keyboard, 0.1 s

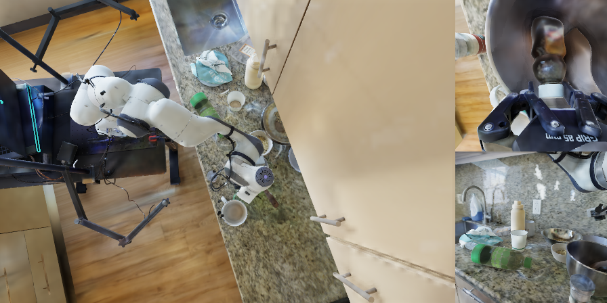R 72 1272 70, -14 99 -3, 98 14 15, 51. Camera 1372, -1 98 18, 100 1 0

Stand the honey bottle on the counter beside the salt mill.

> d1 s1 x1
